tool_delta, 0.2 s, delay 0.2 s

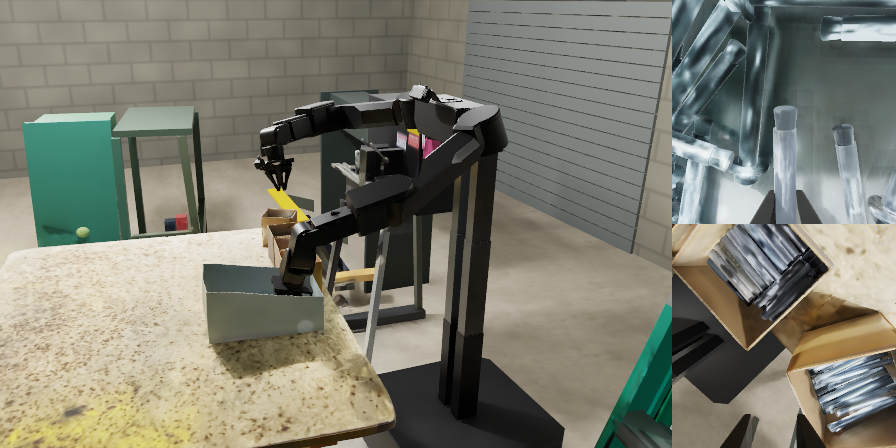R -182 590 1975, 17 96 -21, -84 25 47, 21. L -136 780 1457, -26 96 7, 93 23 27, 9. Camera 817, 0 34 94, 100 0 0

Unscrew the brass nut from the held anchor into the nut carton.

R499501501499500500501 L517464421525504494491
